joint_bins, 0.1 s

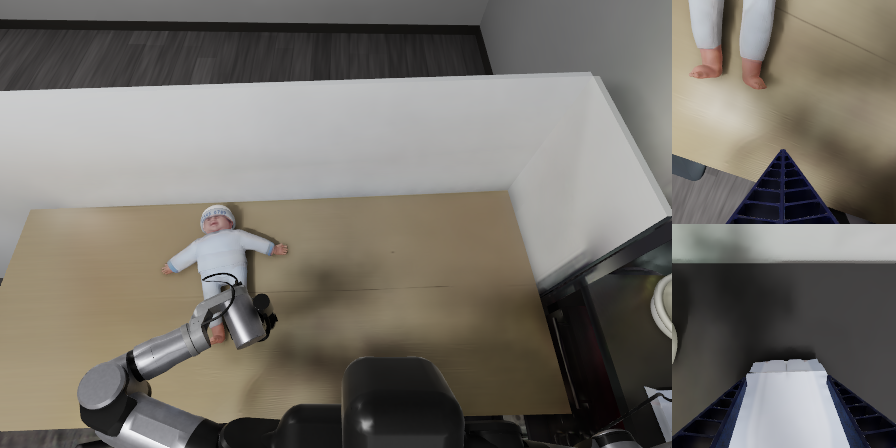R joints 3 -68 -78 -69 -19 97 -71, 52 -849 368, 0 -63 -78, -100 -1 0, 78. L joints -46 84 -41 -132 76 86 3, 296 279 213, 15 7 -99, 43 -91 0, 0. Camera 70 58 1257, 48 0 -88, 0 -100 0

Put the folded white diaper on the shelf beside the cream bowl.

done
